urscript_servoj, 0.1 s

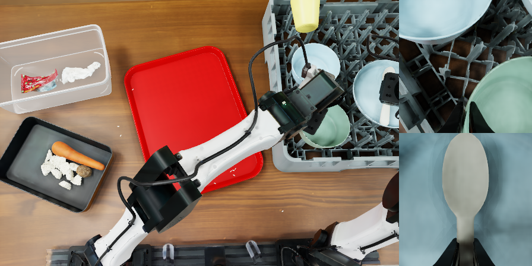R joints -31 106 83 -50 -3 -14, 364 -446 122, 29 -8 -95, -28 -96 0, 13. L joints -56 130 115 -40 -5 -21, 330 -231 139, 39 -44 -81, -58 -80 15, 7. Camera 40 23 891, 30 0 -95, -3 -100 -1
servoj([-0.5336, 1.8466, 1.4482, -0.8656, -0.0496, -0.2407]) # right
rq_move(221) # right
servoj([-0.9707, 2.2687, 2.0055, -0.6911, -0.0929, -0.3712]) # left
rq_move(237) # left

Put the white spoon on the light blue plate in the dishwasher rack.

servoj([-0.5428, 1.8530, 1.4624, -0.8534, -0.0481, -0.2328]) # right
rq_move(255) # right
servoj([-0.9597, 2.2793, 2.0221, -0.6946, -0.0805, -0.3704]) # left
rq_move(255) # left
